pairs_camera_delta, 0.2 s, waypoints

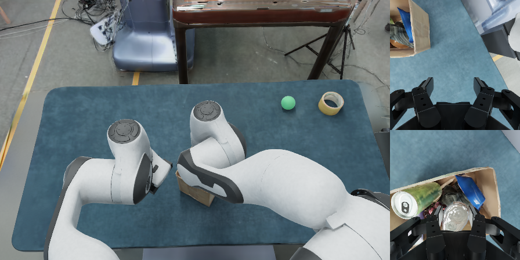R 35 109 1062, 2 48 88, -69 64 -34, 43. L -148 162 954, 1 49 87, -51 75 -42, 65. Camera 1166, -1 -49 -87

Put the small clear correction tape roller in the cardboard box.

R: position x=-5 y=+14 z=+24 rotation rx=-0.5 ry=-0.2 rz=+0.1 grip=-13 | L: rotation rx=+0.0 ry=-0.1 rz=-0.1 grip=+1
